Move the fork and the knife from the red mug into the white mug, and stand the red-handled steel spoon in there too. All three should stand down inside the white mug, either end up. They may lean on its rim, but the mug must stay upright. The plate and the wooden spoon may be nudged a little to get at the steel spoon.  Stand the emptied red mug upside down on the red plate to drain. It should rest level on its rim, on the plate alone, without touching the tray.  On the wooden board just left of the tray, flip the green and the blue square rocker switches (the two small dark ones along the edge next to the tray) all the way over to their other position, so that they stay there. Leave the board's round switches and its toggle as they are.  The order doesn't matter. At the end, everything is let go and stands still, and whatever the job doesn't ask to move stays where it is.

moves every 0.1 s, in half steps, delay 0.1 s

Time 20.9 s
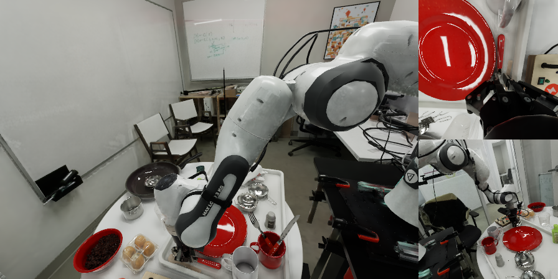C526 R468662341510599497469500405020e549518337

hold
R500506497
R501512494
R502512493
R501514494
R498516497
R496518501
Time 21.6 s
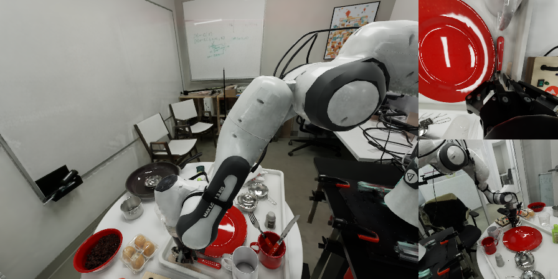C526 R469662340511599497470500405020e549518337

R494520502
R494522502
R493524500
R493522500
R492522499
R490520500
R490520500
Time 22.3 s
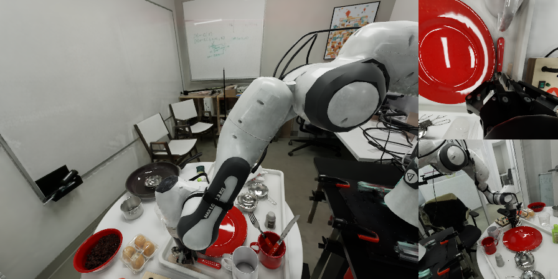C526 R469663340511599497470500405020e549519337

R488518501
R488518501
R488518501
R488514501
R490512500
R493512500
R497512500
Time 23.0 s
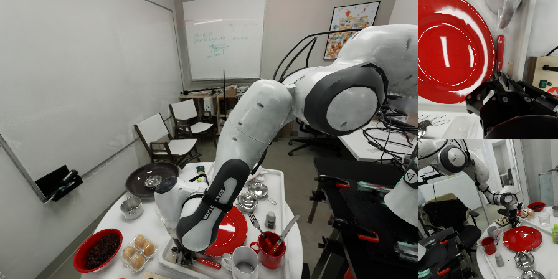C526 R468664340511599497470500405020e549520337

R500512500
R503512500
R503512500
R503512500
R503512500500502500480
R504512499500502500480
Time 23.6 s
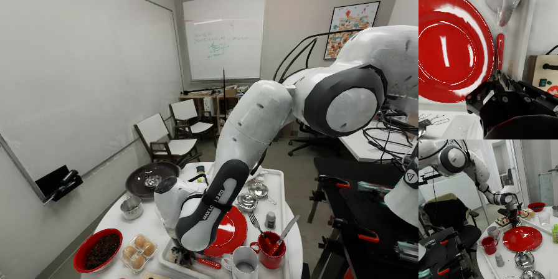C526 R467664340510599497469500405018e549521337

R506512501500502500482
R510508503502500499491
R510508503502500499491
R510508503502500499491
R510508503
R510508503
R510508503
R510508503
R504496505502500503491
R500484507504500505491
R487464510506500515491
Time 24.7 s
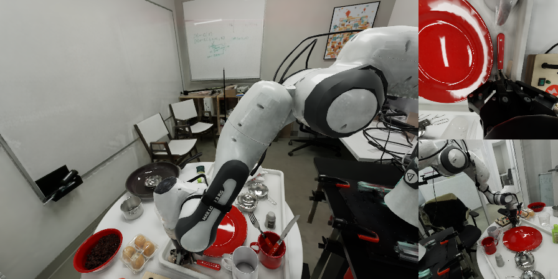C526 R467664340509600497469500405009e549520336

R478442514508500521491
R481410512508498521491
R492380509505496516491
R508362501498484511491
R522356496493474508491
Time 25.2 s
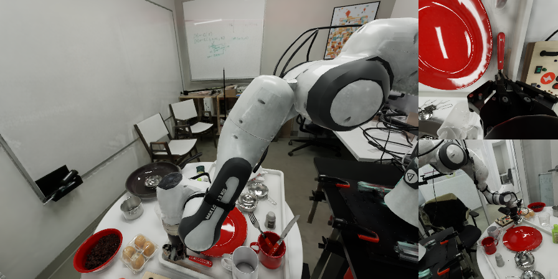C526 R459656341495600500469498405009e550514337

R539362488485460506491
R550370483479450506491
R557376482476444505491
R560376483475442506491
R562376479476440508491
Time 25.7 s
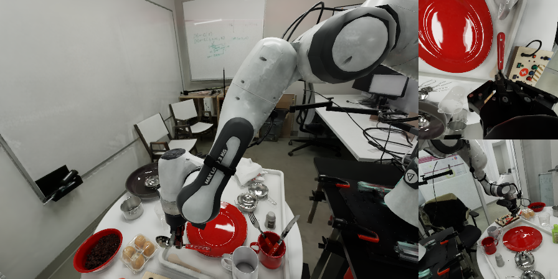C526 R459640340491599489489488401009e553500344

R566376475478438507491
R573380468479438508491
R577386462479436508491
R579396456480436510491
R582406453481436512491
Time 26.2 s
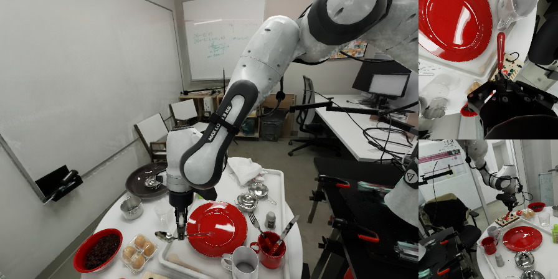C526 R464625336490595470521472406009e560489359

R585420446482438516491
R587432442483438518491
R590440440482438519491
R591444442483438520491
R591446444481438522491
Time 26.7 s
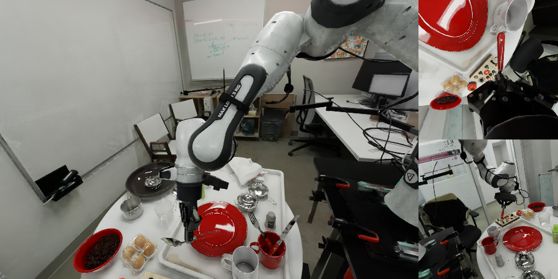C526 R473617327492588454551464422009e567486370

R591448444481438522491
R590452447480438523491
R592456449481440524491
R591458452479440526491
R594460455479438526491
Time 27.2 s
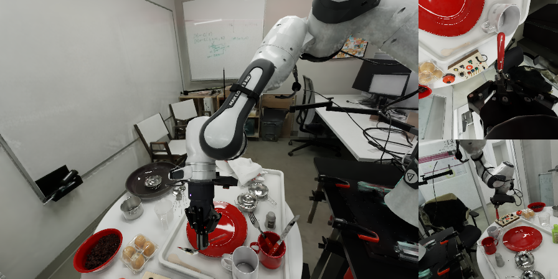C526 R483611318497580440576463446009e574486379

R593460458479438526491
R593460460479438526491
R592462463479438526491
R595462466480438527491
R596464471479438528491
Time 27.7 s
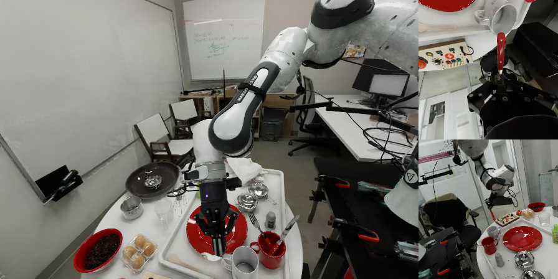C526 R496608312508570429593470480009e581491388

R595464474479438528491
R596466478479438528491
R594468482479440528491
R594470485478440527491
R593472488478440527491
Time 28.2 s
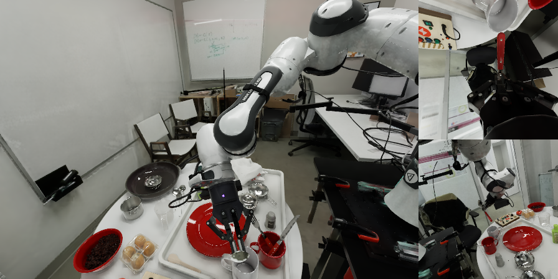C526 R508606309521561424598483513009e585496394

R587480492478442527491
R579488498480444527491
R556498505486458521491
R539504508492468516491
R528508511498478511491
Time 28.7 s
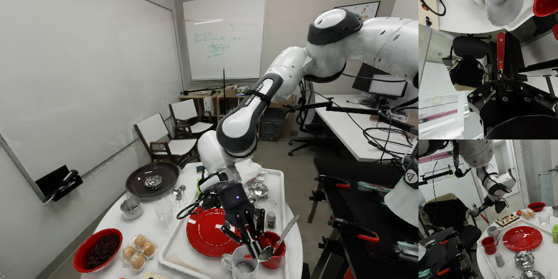C526 R517607308532555423593496535009e587501397

R524508512500480510491
R524506512500482507491
R524506512502482506491
R523506510502482506491
R523506510503482508491
